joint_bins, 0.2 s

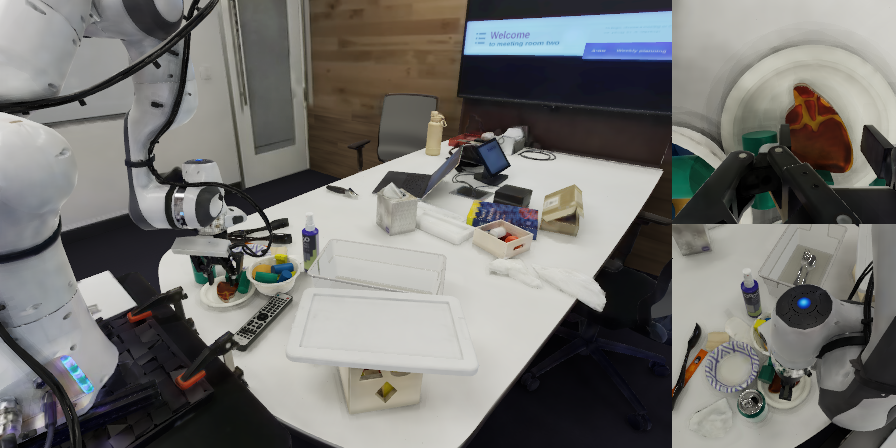R joints 29 43 0 -137 -13 181 4, 384 234 50, 1 1 -100, -60 80 0, 55. Camera 0 -570 635, 65 62 -44, 69 -73 -1

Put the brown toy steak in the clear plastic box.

124 131 125 122 112 144 109 161
